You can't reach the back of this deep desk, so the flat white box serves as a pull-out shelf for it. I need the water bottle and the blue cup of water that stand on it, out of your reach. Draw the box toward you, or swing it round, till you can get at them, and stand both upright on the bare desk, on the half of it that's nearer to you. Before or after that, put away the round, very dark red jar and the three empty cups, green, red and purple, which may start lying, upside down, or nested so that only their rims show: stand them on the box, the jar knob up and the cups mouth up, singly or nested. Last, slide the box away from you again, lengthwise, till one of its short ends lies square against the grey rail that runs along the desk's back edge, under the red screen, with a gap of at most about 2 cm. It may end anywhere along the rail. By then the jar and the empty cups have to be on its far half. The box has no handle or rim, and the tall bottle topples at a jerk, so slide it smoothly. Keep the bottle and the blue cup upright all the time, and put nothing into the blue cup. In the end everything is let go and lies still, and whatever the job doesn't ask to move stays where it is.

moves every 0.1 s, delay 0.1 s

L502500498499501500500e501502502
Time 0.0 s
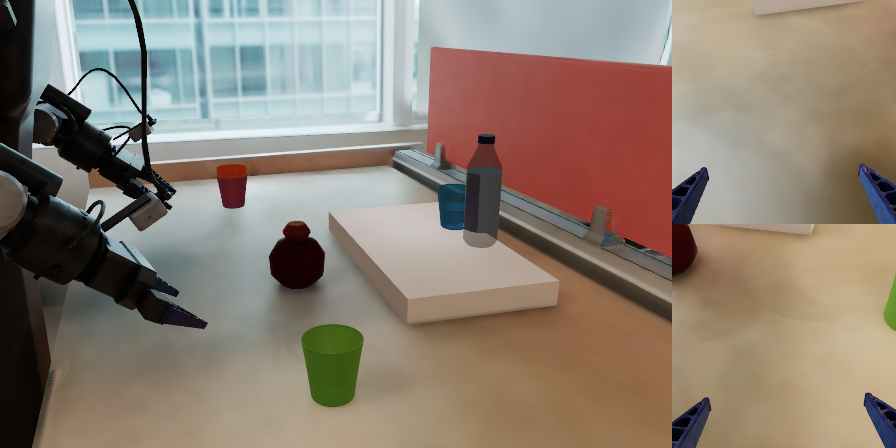C518 R452597446568558546554504416104e360513386 L415595573582555515516504401104e297535549

L509501490498503498500e504506506
L519503482497507497500e509512513
L527504470494511496500e515518520
L533503464493513495500e520521525
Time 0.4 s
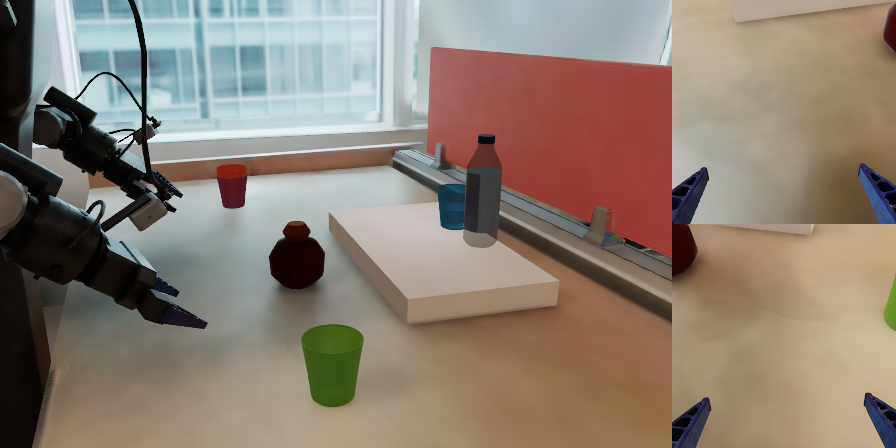C518 R452597446568558546554504416104e360513386 L420595568584553507509500400104e299538552

L536503458493515495500e525523529
L538502454493518494500e532524533
L538500453494520494500e537522536
L536500455496520495500e543520537
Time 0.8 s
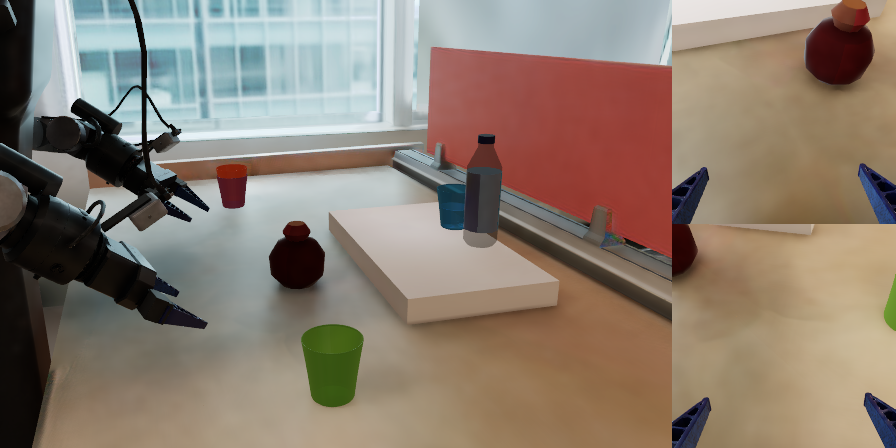C518 R452597446568558546554504416104e360513386 L433596552587547485488490401104e308547563

L534499458497520496500e547516537
L532499464499519497500e550511537
L531498472501518497500e552505536
L529498479502517497500e552499533
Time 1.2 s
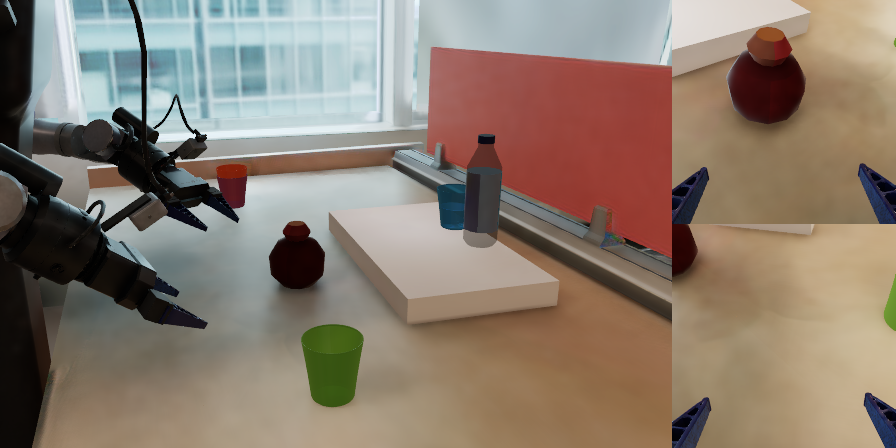C518 R452597446568558546554504416104e360513386 L449595533580540455457487411104e330553580

L529497488504514497500e551494530
L529496495505512498500e549490527
L528494501505510498500e545486523
L527493506505508498500e539485519
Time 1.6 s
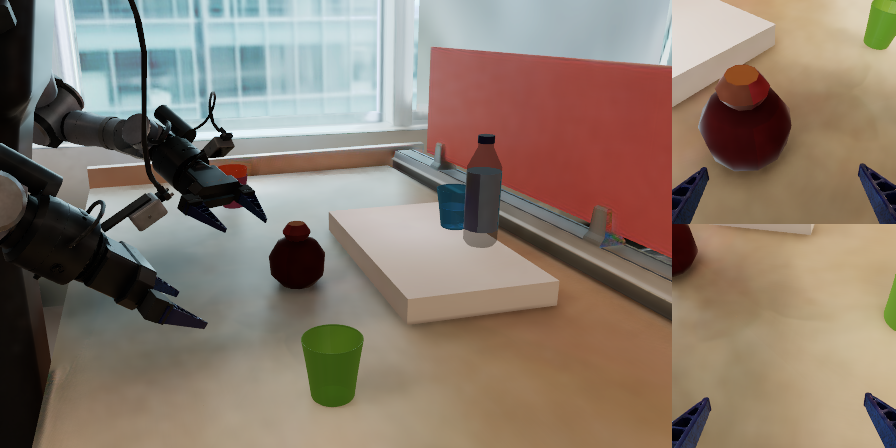C518 R452597446568558546554504416104e360513386 L461594528571540442440492421104e350550592

L525493508505506498500e533485515
L522493509505504498500e527486512
L516494508504502499500e519489509
L509496505e511493505
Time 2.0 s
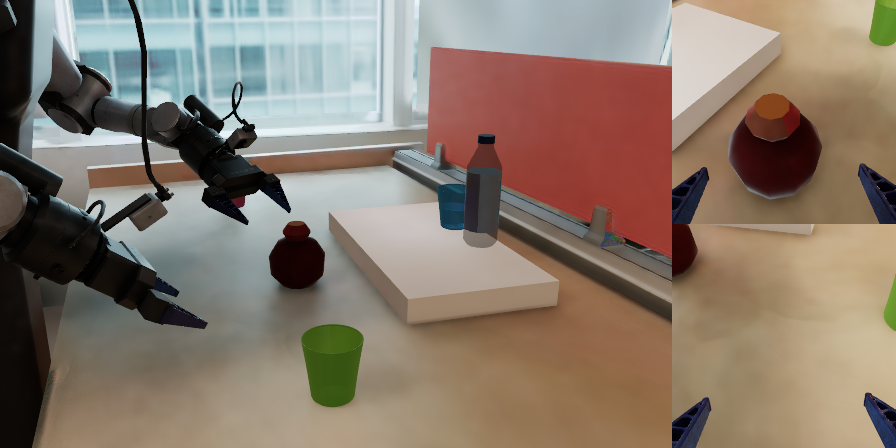C518 R452597446568558546554504416104e360513386 L470590532568542439434499425104e363545598

L503499501e504497502
hold
hold
hold
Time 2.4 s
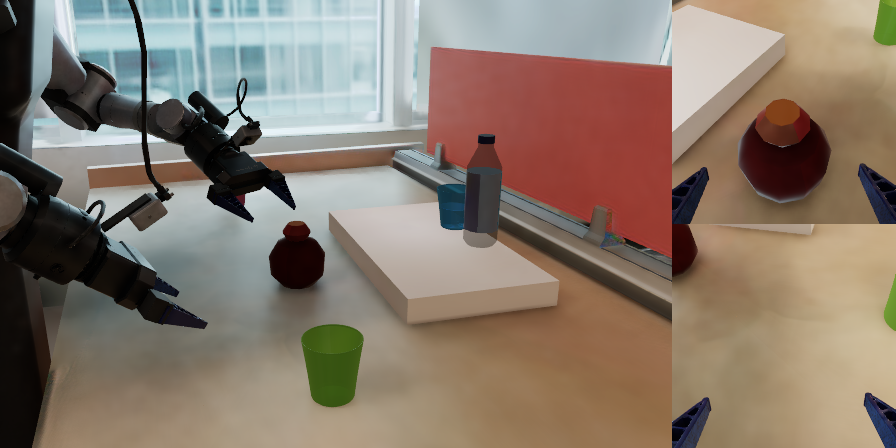C518 R452597446568558546554504416104e360513386 L472590532567543440433500426104e365543599

hold
L502502498500500500478
L504503497500500500478
L507504493500501500488
L509505491
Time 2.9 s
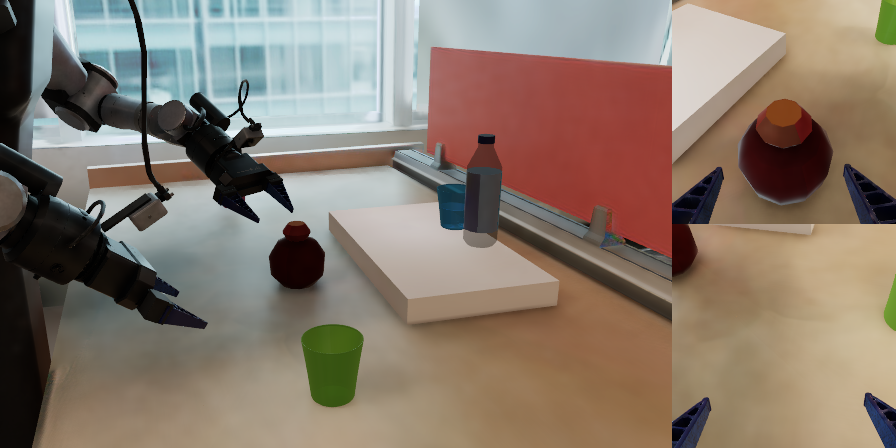C518 R452597446568558546554504416104e360513386 L473591532567543440433500426083e366544598

L509506490
L509506490
L510506490
L510506490
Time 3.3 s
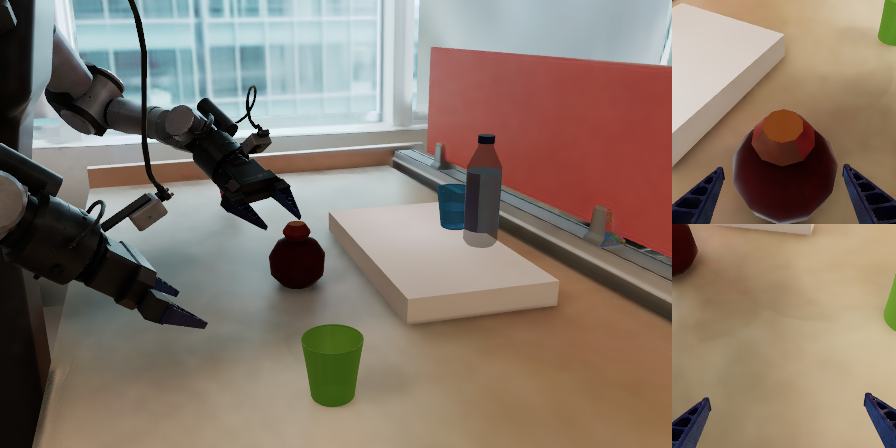C518 R452597446568558546554504416104e360513386 L477593528567543439433500426082e371546595

L509506491
L510506491
L510506490
L509506490
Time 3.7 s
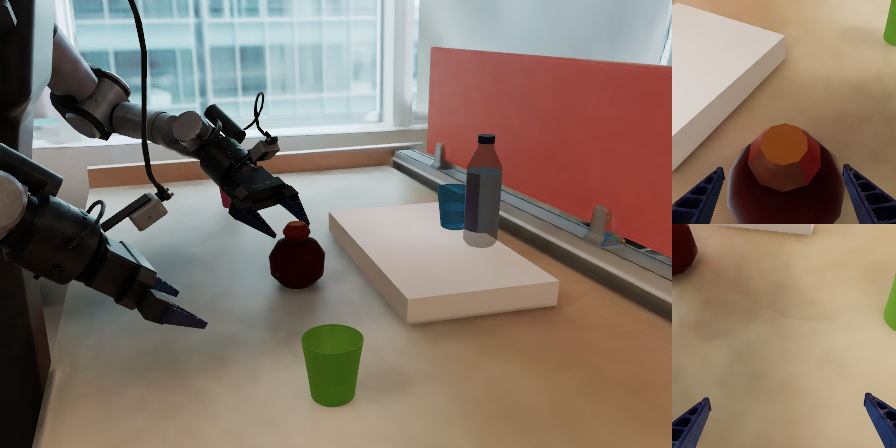C518 R452597446568558546554504416104e360513386 L481596524567543439433500426082e375547591

L507504492
L506503494
L503501497500500499460
L501501498500500500460
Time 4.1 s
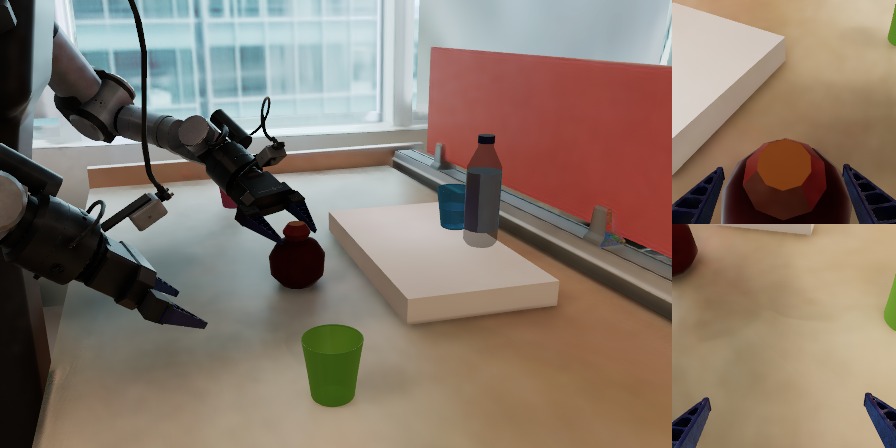C518 R452597446568558546554504416104e360513386 L484597522567543439433500426082e378548588

L499501499499500500464
L499500499500500500482
L499501499500500500482
L499501498500500500482
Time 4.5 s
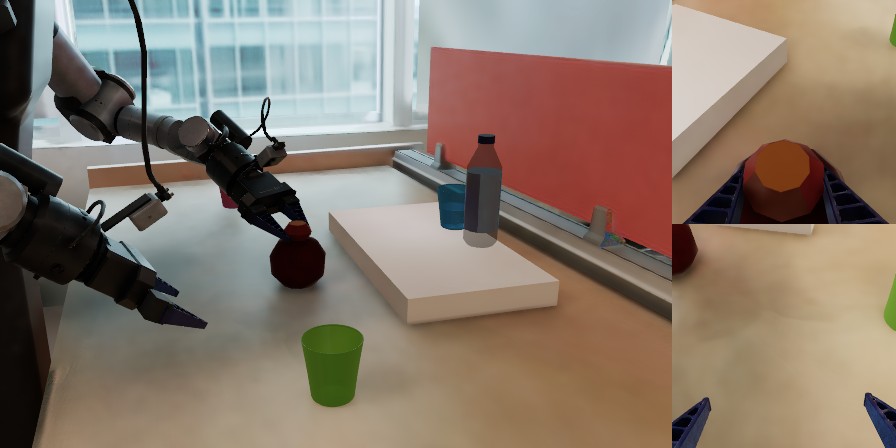C518 R452597446568558546554504416104e360513386 L484597522567542439433501426050e378548588

L500498499
L499496499
L499492500
L501487501
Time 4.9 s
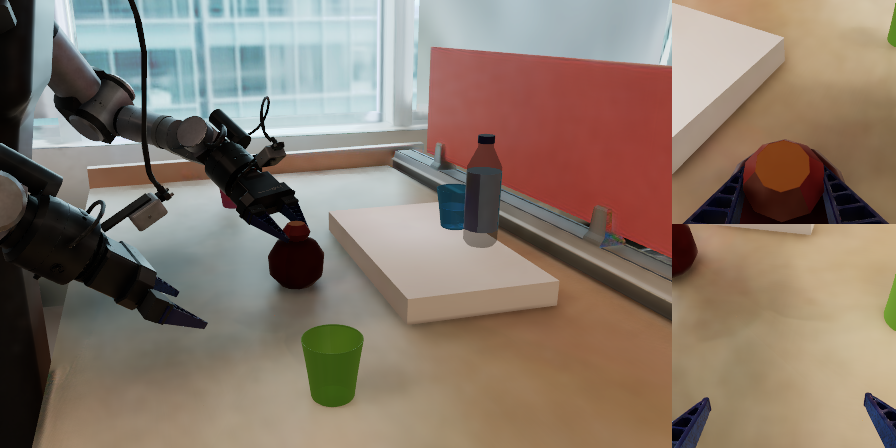C518 R452597446568558546554504416104e360513386 L484597521567543440433500426050e378548588

L503483500
L503482499
L503486500
L503489500
